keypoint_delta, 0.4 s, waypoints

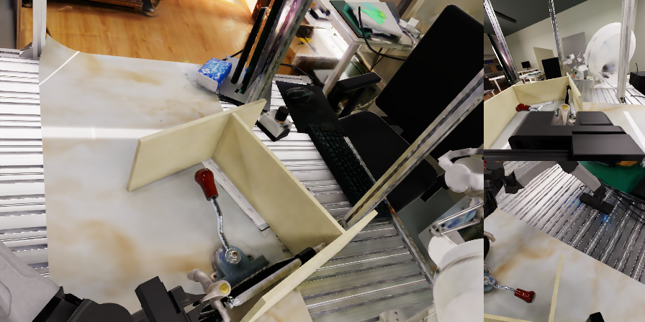R 149 603 281, 80 -2 60, 60 17 -78, 6. Camera 765, 25 68 69, 94 -34 0

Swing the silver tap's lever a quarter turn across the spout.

R502487504501518499494519509
